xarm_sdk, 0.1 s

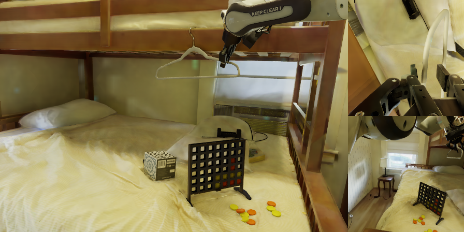R 789 -286 533, 48 -44 -76, -11 83 -54, 33. Camera 191 594 506, 70 -68 -21, -69 -72 4
arm.set_servo_cartesian([788.9, -285.9, 533.2, -144.5, 20.3, -158.4])
arm.set_gripper_position(322)

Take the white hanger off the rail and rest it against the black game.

arm.set_gripper_position(0)
